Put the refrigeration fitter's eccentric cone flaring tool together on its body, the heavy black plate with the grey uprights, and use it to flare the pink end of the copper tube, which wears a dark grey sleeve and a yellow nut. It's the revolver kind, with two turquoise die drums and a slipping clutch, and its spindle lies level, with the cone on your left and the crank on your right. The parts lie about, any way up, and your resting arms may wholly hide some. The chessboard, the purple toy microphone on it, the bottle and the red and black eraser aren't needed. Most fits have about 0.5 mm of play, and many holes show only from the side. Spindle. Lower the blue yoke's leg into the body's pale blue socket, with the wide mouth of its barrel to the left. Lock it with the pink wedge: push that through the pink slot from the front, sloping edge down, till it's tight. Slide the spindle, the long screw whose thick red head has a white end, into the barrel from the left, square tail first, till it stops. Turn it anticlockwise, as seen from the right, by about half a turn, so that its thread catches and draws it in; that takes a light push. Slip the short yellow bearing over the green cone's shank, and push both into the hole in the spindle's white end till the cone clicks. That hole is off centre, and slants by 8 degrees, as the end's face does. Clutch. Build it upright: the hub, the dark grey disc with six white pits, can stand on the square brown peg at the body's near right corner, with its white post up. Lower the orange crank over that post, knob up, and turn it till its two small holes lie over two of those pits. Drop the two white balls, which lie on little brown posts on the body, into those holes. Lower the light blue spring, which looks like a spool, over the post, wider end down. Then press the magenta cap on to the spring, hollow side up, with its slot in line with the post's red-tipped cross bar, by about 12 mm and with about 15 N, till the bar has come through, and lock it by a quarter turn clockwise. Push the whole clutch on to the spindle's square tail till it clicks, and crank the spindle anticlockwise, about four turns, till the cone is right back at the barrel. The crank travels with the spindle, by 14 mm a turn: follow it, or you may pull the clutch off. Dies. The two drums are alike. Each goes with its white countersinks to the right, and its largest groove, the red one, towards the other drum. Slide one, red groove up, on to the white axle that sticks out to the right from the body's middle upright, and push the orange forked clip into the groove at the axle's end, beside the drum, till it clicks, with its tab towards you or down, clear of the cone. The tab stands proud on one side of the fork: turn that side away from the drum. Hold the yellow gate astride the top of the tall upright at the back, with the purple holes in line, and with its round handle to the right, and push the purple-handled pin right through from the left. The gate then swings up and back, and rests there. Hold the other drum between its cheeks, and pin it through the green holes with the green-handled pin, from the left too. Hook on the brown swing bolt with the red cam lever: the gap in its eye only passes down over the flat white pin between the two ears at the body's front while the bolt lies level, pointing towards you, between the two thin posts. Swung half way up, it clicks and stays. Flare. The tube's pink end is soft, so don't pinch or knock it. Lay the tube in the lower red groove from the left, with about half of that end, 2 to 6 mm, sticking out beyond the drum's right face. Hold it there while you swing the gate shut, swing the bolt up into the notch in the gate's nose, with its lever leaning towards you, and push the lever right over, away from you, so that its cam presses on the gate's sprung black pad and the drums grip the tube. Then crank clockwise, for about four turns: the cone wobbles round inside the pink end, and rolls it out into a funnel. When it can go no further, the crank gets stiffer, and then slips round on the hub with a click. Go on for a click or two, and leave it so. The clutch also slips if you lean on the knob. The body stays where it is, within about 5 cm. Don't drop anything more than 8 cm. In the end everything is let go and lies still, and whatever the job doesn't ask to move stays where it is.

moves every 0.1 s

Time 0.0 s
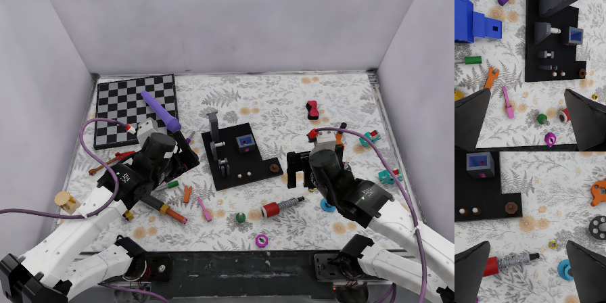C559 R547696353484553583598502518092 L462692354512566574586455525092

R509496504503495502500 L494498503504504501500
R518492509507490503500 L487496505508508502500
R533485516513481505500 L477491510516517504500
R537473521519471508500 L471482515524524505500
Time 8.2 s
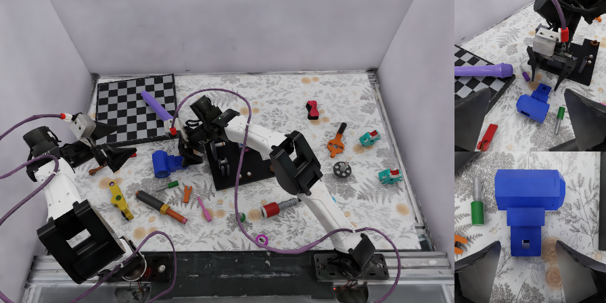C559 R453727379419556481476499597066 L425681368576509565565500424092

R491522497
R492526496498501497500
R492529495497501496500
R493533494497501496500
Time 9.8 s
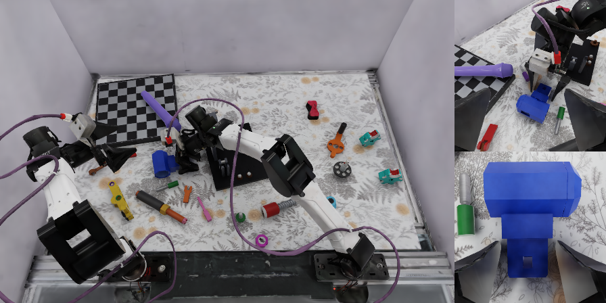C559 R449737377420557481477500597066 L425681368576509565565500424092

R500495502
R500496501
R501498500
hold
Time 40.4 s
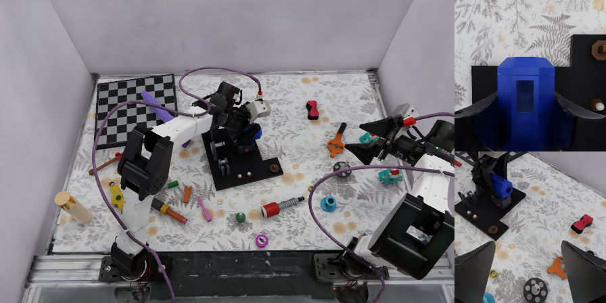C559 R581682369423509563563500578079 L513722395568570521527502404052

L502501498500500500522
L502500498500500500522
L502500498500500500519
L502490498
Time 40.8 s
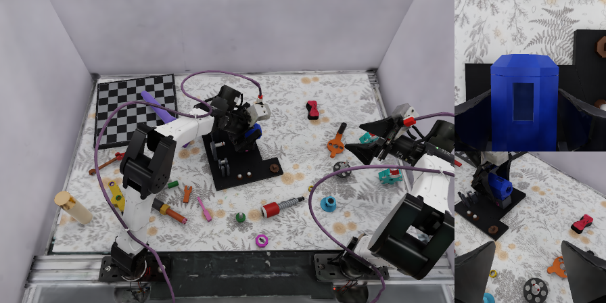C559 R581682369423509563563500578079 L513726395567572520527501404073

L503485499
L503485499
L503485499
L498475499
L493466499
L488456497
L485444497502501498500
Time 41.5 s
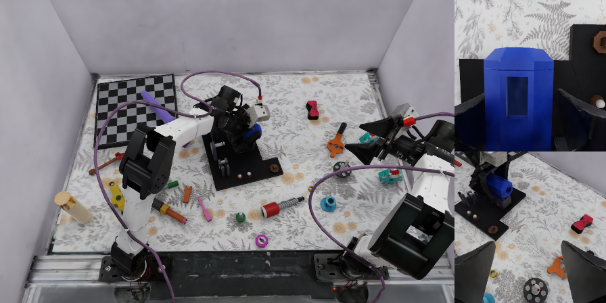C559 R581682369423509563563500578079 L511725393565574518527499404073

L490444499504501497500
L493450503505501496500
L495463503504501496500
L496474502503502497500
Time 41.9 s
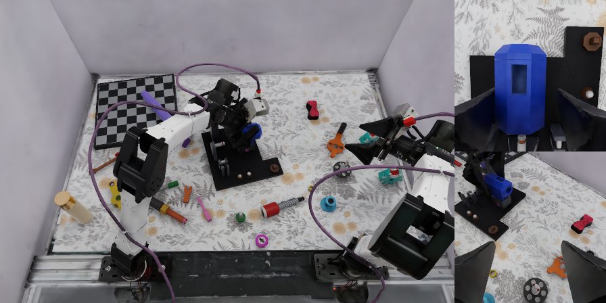C559 R581682369423509563563500578079 L510718393566573519528500404073

L497476503503502497500
L497475504504502497500
L498476504504501496500
L500479502503501496500
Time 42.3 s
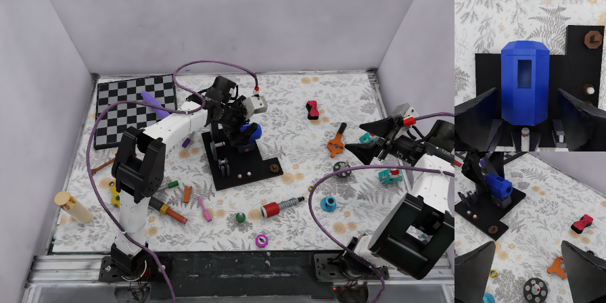C559 R581682369423509563563500578079 L509715394566572520528501404073

L502485500502501497500
L503494499
L502503499
L501507498
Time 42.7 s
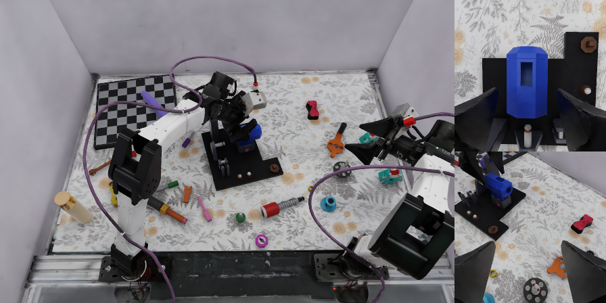C559 R581682369423509563563500578079 L509710394568570521527503404073

L500507499
L500506499
L500506499
L500506499
L500506499
L500506499
L500506499
R489502504498498496500 L493497498500499500500
R478504509496495492500 L486488496500498498500
R459509516491493487495 L472473491502496495500
R446512521488492484495 L460456487504495492500
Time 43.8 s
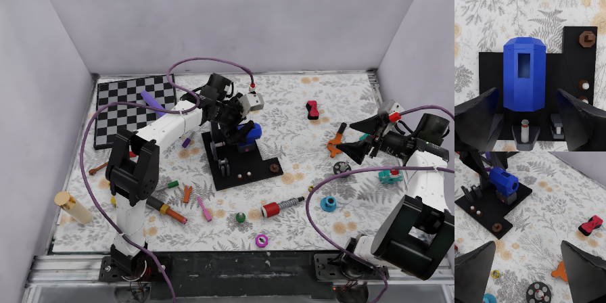C559 R572685371419517556557500582077 L505710392568570521528501404073

R441514522485496484493 L451440485507493488500
R442516523484500484500 L450431486509492486500
R443517521484506485494 L449439483509493485505
R443516519484509486500 L449449482507493485505
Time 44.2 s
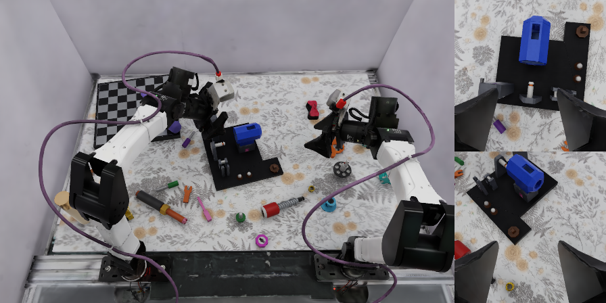C559 R550690374418538543548506587070 L488691388573559534537506407075

R442516514485512488494 L447460480506493485505
R442514511487514489500 L445464480505493485500
R442514506488516490494 L444469478506493484500
R442514502489517491500 L443471477507493483500
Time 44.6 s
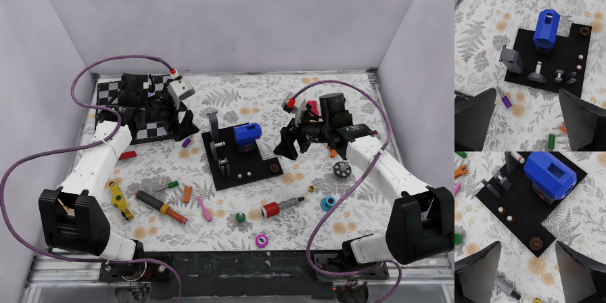C559 R529698372426556537552514584064 L468680383576547546549506413078

R443514497491519492494 L443480475508494483500
R444514494493520493500 L443485475508495483500
R446515488495521494494 L443493476508495483500
R447514485496522495500 L443499476509496483500
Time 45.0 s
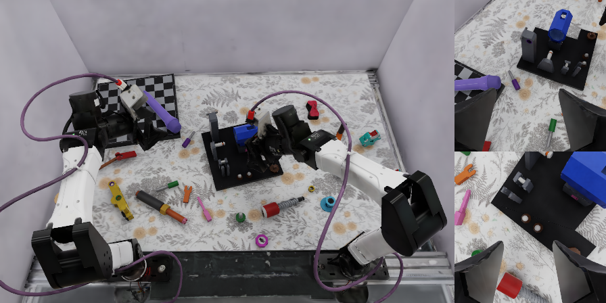C559 R510707364437569536562517577058 L446676376575531559561503421078

R450514481498522495500 L446507476509497484500
R451514479500523496500 L448511476510498484500
R454514474502523497500 L461513480510500487500
R456515471504523498500 L472515483509502489500
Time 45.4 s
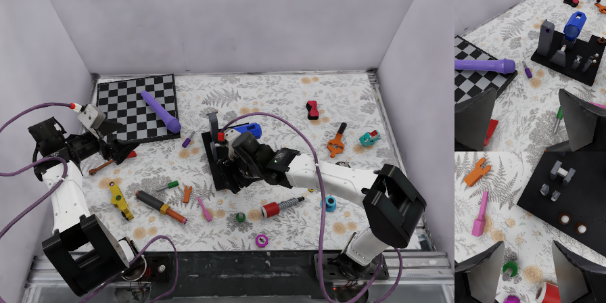C559 R495716350449577539572514568057 L426679370571516568569500428078

R460515467506523499500 L489512490506505492500
R462515465509523500500 L499509494503505494500
R467515463511522501500 L505506495501504495500
R471514462513522502500 L505503495500503496500
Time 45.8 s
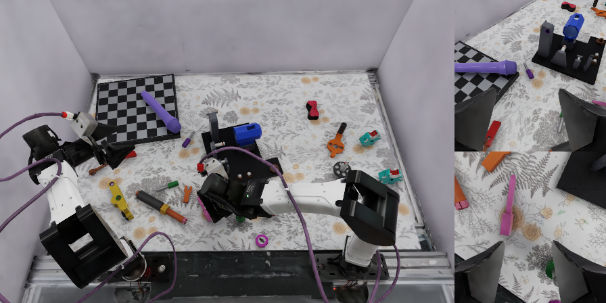C559 R485725333459579547580505560057 L424681369574511567567501426078

R479510471513520503500 L504504495499502496500
R486507480513518504500 L503503496499502497500
R494499496511515504500 L502504497498501497500
R498494506509512504500 L501504498498501497500
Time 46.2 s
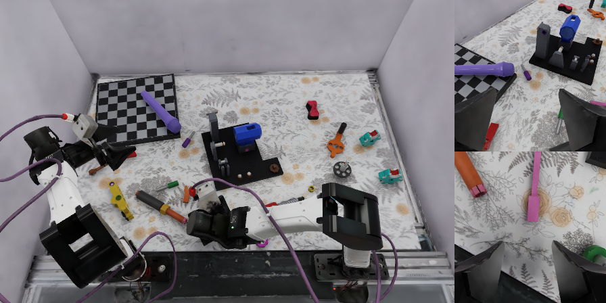C559 R480731323464575555585501553057 L425681369575510566566502425078

R499490512507509504500 L500504499
R499490511506507503500 L500503500
R498491509505505503500
R498491508505505502500
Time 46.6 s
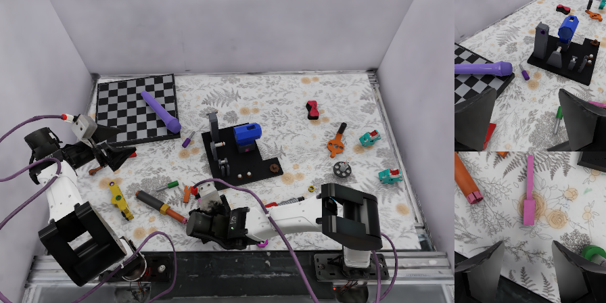C559 R481730325466573560587501549057 L425682368575509565565499424078

R498492507504504502500
R498494505503502502500
R500498502
hold
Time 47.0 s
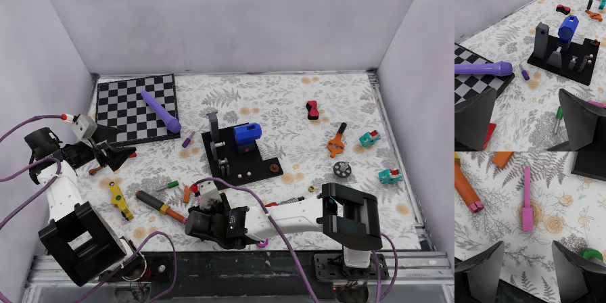C559 R480728326467570563589501546057 L425682368575509565565499424078

hold
hold
hold
hold
hold
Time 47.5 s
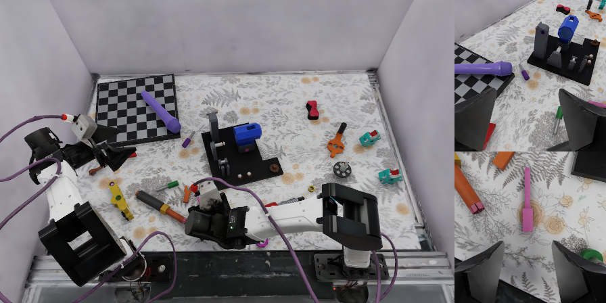C559 R480728327467570563589501546057 L425682368575509565565499424078

R501501499
R502502498
R502502498
R502502498
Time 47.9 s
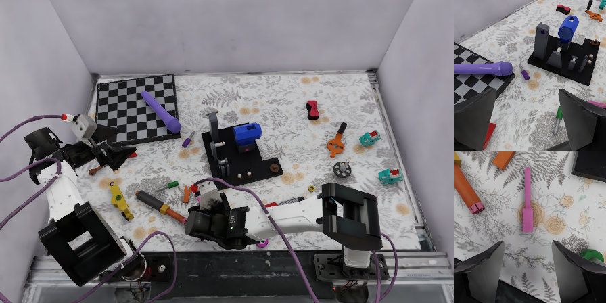C559 R480728327466570563589501546057 L425682368575509565565499424078

hold
hold
hold
R497507505500500499483
R495512510500500499483
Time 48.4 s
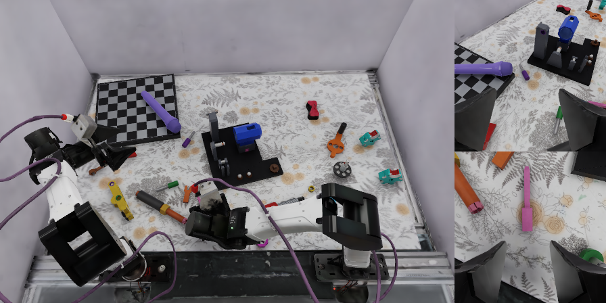C559 R480728326467570563589501546052 L425682369575509565565499424078

R495513511500500499488
R494517513
R494518515
R494517516
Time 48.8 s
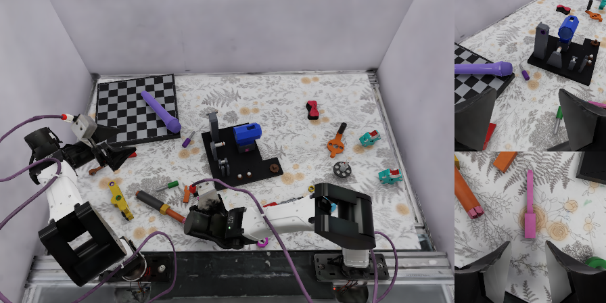C559 R478731328466570563588501547040 L425682369575509565565499424078

R494516515
R494513512
R493511511
R493511512
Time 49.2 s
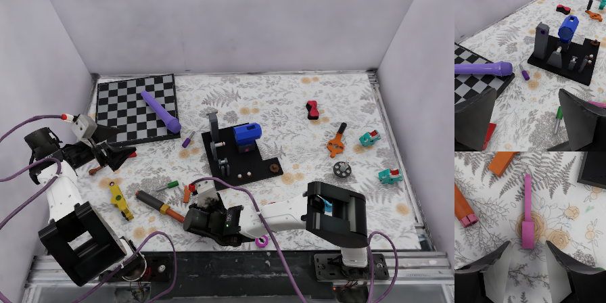C559 R478734330467570563588500547040 L425682369575509565565499424078

R493511512
R494509511
R494506509
R494504507
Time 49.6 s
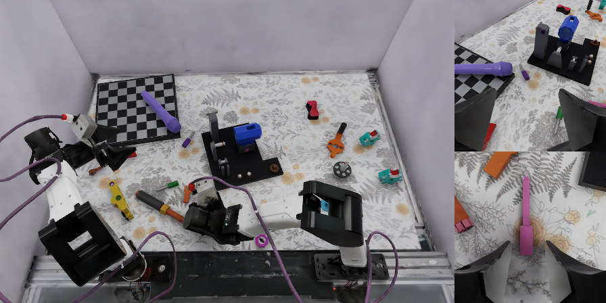C559 R477736332467570563588500547040 L425682369575509565565499424078

R494503507
R495503507
R495504507
R495503506
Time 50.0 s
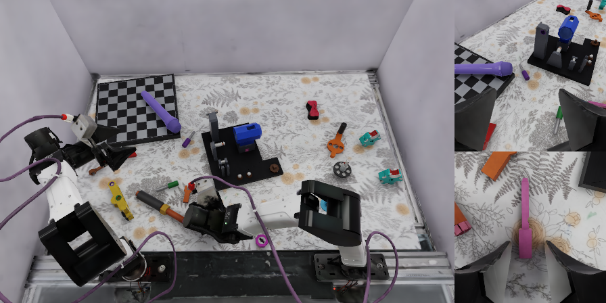C559 R477737333468571563589499546040 L425682369575509565565499424078

R495499504
R495497501
R498498500
hold
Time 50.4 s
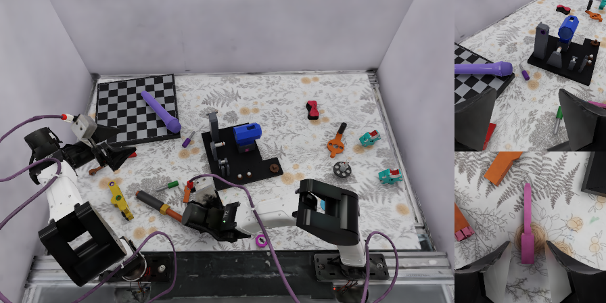C559 R476737333467571563588500547040 L425682369575509565565499424078

hold
hold
R500500500500500500460
R500499500500500500460
R500500500500500500474
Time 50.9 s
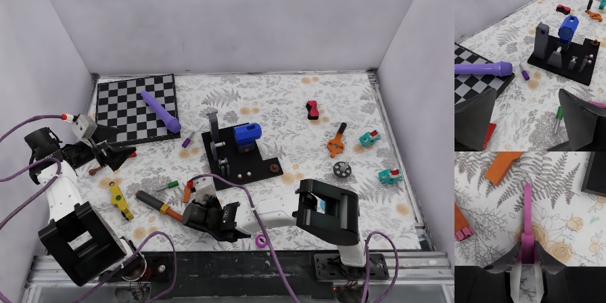C559 R476737333467571563588500547013 L425682369575509565565499424078

R500499500500500500488
R500499500500500500488
R500499500500500500488
R500492500
R500484500
R501471500
R503461499
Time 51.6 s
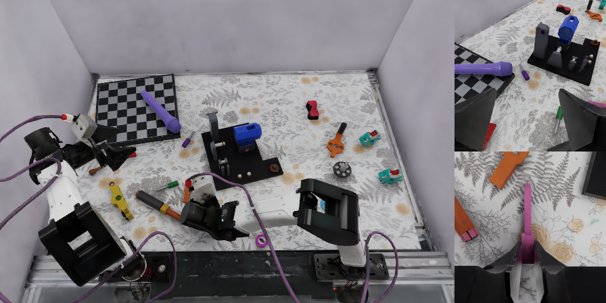C559 R475736334467571563588500547013 L425682369575509565565499424078

R505455499
R505454499
R507467499
R509482498
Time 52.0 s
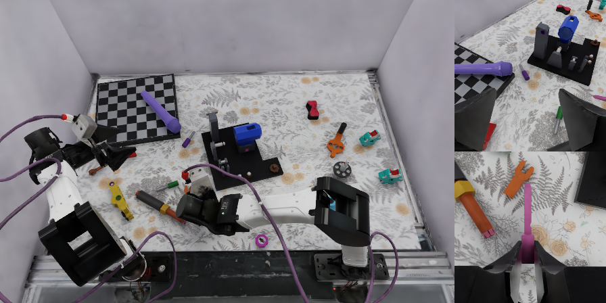C559 R474724334465570563588502547013 L425682369575509565565499424078

R511493498
R509495498
R507493499
R506493499
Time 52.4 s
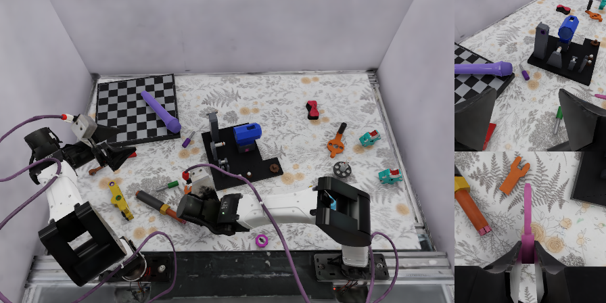C559 R475724334467571563588500547013 L425682369575509565565499424078

R505493499
R503493500
R502497500
R502502500
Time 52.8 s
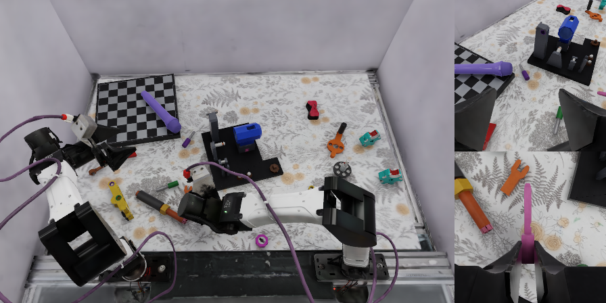C559 R476721333466570563588501547013 L425682369575509565565499424078

R502504500
R501504500
R501504500
R501504500
R501504500
R501504500
R501504500
R501503500
R512501501
R522498503500502499490
R540493509500504500490
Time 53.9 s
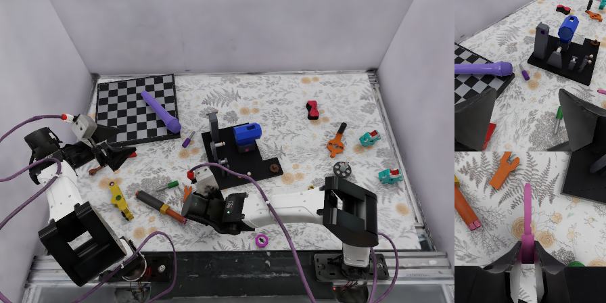C559 R481724334469572562589498546013 L425682369575509565565499424078

R548481516500505502490
R555476523500506503490
R557477528500506503490
R556486532500506501490
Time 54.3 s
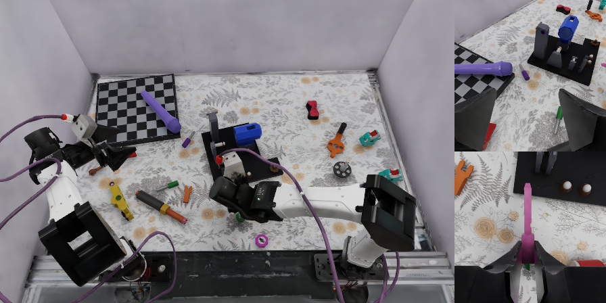C559 R499717342473571565593500538013 L425682369575509565565499424078

R555493535499505500490
R546499543500505500490
R539503549500504500490
R524506553501503501490
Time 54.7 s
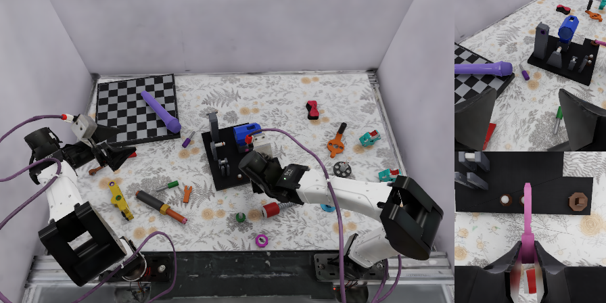C559 R517718356482572567596499527013 L425682368575509565565499424078

R513508554502502502490
R498513543502500502490
R488515534502498502490
R480511524504497504490
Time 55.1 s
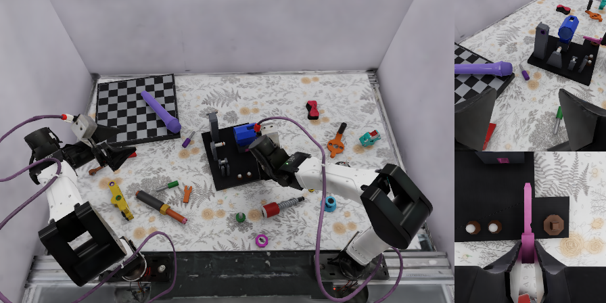C559 R523725367487575565597496523013 L425682368575509565565499424078

R477507520505497506490
R477507518505498506490
R478511514504498505490
R479514512504499504490
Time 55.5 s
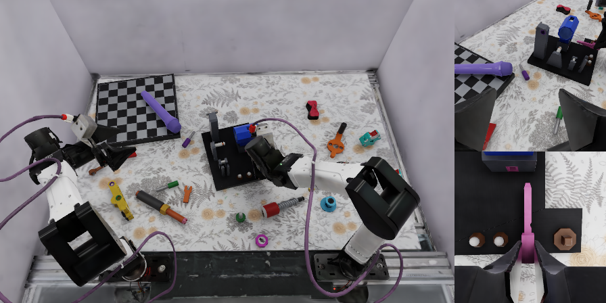C559 R519728370485573566597498524013 L425682368575509565565499424078

R478515511503499504490
R481508509503499504490
R485503508503499504490
R486496506504499504490
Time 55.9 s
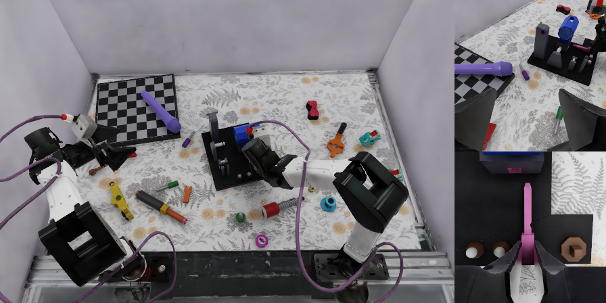C559 R518733372485573566597498524013 L425682368575509565565499424078

R487495506504499504490
R489496504503499503490
R489497504502499503490
R491498502
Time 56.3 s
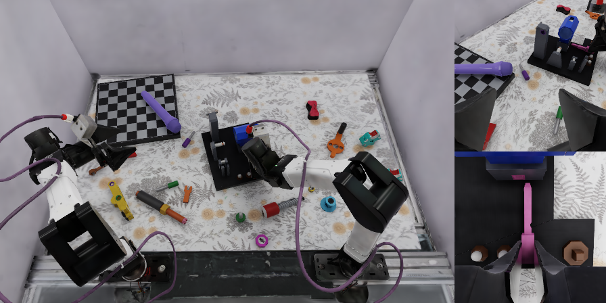C559 R516733373484572568597499524013 L425682368575509565565499424078

R492499502
R493498501
R495497501
R497496502
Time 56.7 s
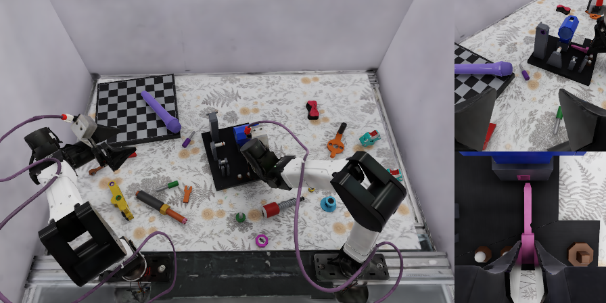C559 R515733373483571568597500525013 L425682368575509565565499424078

R497496502
R498497501
R500499500
hold
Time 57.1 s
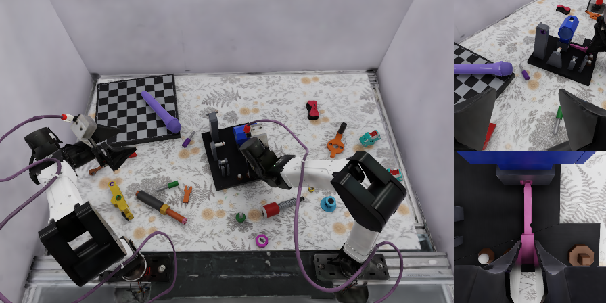C559 R514732373482571569597500525013 L425682368575509565565499424078

hold
R500502500
R499503502
R499503502
R499502502
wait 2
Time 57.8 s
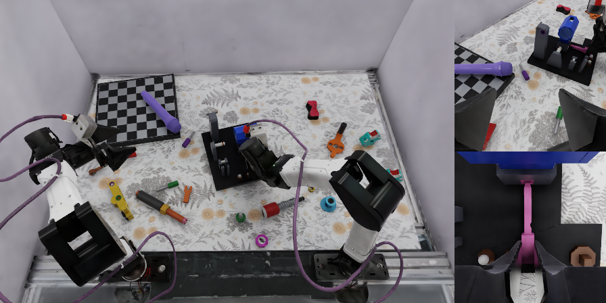C559 R514733373482571568597500525013 L425682368575509565565499424078

hold
R500500502
R499501503
R499501504
R499501505
R500500506501501501490
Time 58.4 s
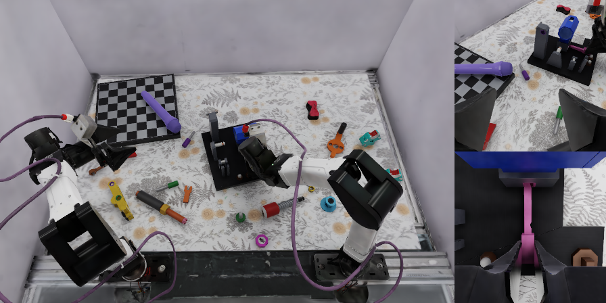C559 R513733374482571568597500526013 L425682368575509565565499424078

R499500507
R498499506
R498499506
R498497505
